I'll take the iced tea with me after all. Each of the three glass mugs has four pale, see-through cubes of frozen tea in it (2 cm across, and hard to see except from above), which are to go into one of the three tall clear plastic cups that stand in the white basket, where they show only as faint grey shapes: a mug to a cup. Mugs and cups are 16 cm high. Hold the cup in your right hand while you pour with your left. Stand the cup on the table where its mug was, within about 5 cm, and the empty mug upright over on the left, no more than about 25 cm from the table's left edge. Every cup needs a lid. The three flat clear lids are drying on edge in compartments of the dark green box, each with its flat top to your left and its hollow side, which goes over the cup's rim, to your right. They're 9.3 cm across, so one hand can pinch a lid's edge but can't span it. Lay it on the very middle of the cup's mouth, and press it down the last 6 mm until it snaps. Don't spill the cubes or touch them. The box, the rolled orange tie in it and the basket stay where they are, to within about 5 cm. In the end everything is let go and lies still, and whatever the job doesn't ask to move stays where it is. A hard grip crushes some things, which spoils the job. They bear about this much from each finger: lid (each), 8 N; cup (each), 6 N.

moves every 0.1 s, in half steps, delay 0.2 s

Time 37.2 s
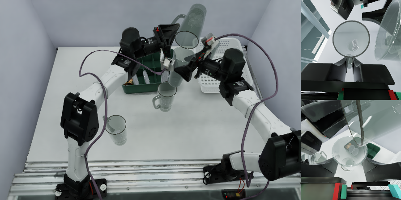C557 R533652393420507559560516579078 L533625411595483525513598515013

L503494492528498509490
L503494492528498509490
L504496491529500510490
L504494486534500510490
L505494484538500511490
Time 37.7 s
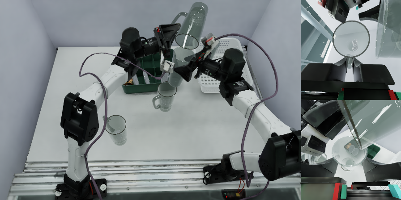C557 R533652393420507559560516579078 L533624410596483523509595529013

L504494486534500510490
L503496488531500508490
L503498492520500506490
L503500495514500504490
L501504498507500504490
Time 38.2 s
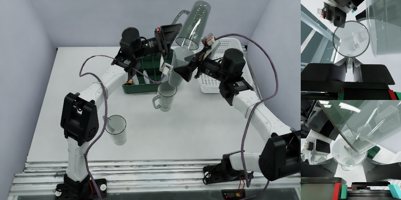C557 R533652393420507559560515579078 L534622407597484519505587549013

L502508501
L502512504
L502512504
L501512506
L501512506493500503490
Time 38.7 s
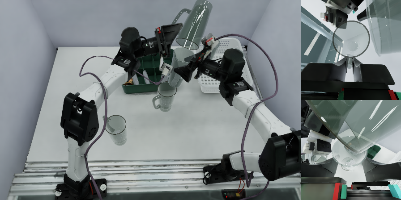C557 R533652393420507559560516579078 L534621406597483518504584555013

L501512506493500503490
L501512506493500503490
L501512506
L501510503
L501506503
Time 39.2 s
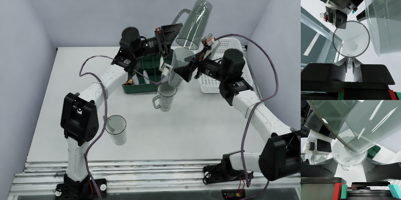C557 R533652393420507559560516579078 L534621406597484518504584554013

hold
hold
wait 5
L496486499493500496490
L491472499487500491490
L479460503475500484490
